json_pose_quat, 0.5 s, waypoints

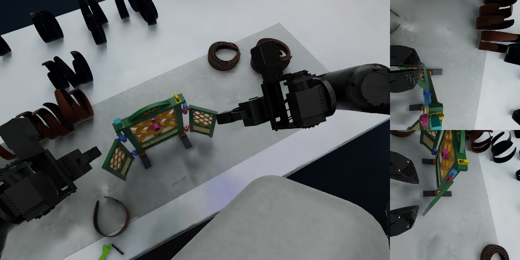R 380 -179 288, 47 27 -84, 2 -96 -29, 38. L 451 184 257, 47 -25 -85, 2 -96 29, 0. Camera 165 21 872, 34 -17 -93, -44 -90 0
{"right": {"position": [0.380, -0.179, 0.288], "rotation": [0.145, -0.960, 0.026, -0.239], "gripper": 0.038}, "left": {"position": [0.451, 0.184, 0.257], "rotation": [0.140, 0.960, 0.044, 0.239], "gripper": 0.000}}

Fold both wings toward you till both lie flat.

{"right": {"position": [0.397, -0.179, 0.282], "rotation": [0.142, -0.961, 0.024, -0.238], "gripper": 0.000}, "left": {"position": [0.452, 0.184, 0.258], "rotation": [0.141, 0.959, 0.045, 0.241]}}
